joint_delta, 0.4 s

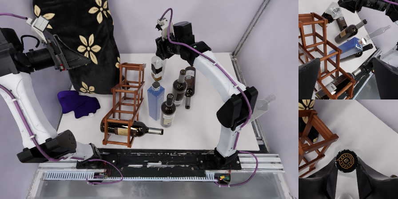R joints 28 112 114 -30 -12 -7, 476 -15 296, 66 59 -46, 67 -74 1, 29. L joints 25 84 118 -81 69 7, 275 263 453, 61 -75 -25, -50 -62 61, 84. Camera -112 13 853, 49 3 -87, 1 -100 -3

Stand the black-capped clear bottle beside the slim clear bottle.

R439394441467522490471 L500500500500500500501
